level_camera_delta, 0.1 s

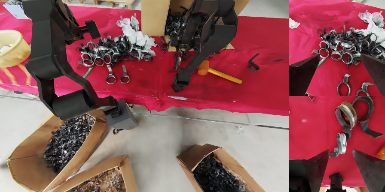R 263 428 533, 1 100 -2, 100 -1 -5, 50. L -320 277 452, -28 66 70, 93 0 38, 86. Camera 546, 0 92 40, 100 0 0

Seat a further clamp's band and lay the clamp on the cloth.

R502504500500500501500 L500500500500500500500
